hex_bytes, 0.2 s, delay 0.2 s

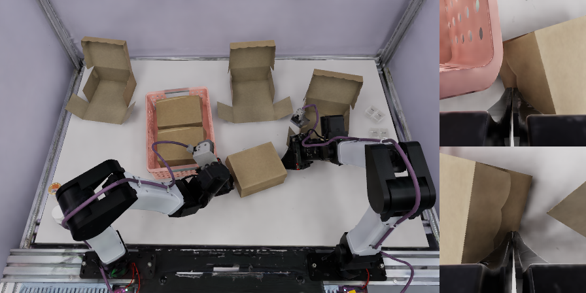R 171 928 475, -75 59 30, 64 57 51, 2. L 13 923 426, 36 57 74, 84 -54 1, 1. Camera 956, -2 87 50, 100 2 0

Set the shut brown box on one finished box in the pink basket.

81A6D66947AF856845F928659666B677C79B830F9F
